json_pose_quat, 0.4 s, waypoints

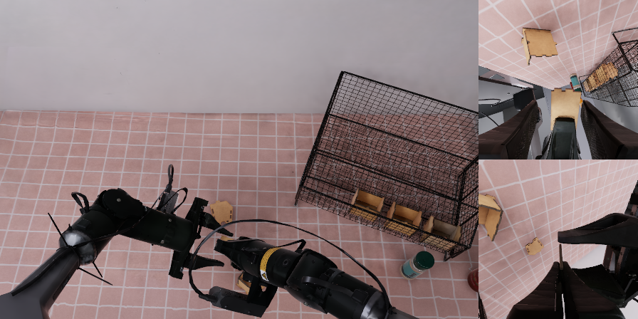R 241 17 176, 44 51 -74, 8 80 60, 2. L 246 39 163, -9 -80 -60, 91 -31 27, 48. Camera 18 8 939, 47 0 -88, 0 -100 1
{"right": {"position": [0.241, 0.017, 0.176], "rotation": [0.203, 0.108, 0.926, 0.300], "gripper": 0.002}, "left": {"position": [0.246, 0.039, 0.163], "rotation": [0.353, 0.759, 0.472, -0.277], "gripper": 0.048}}

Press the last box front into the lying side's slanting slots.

{"right": {"position": [0.231, 0.003, 0.164], "rotation": [0.158, 0.178, 0.935, 0.263], "gripper": 0.000}, "left": {"position": [0.250, 0.053, 0.171], "rotation": [0.350, 0.763, 0.470, -0.272], "gripper": 0.049}}
